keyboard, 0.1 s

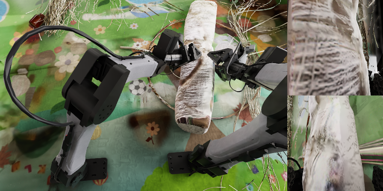R 283 514 354, -50 47 73, 53 83 -17, 90. L 192 519 375, 82 47 34, 54 -83 -14, 90. Camera 579, -3 93 36, 100 3 0

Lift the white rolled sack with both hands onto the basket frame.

R> d2 s2 L> a6 w2 x1
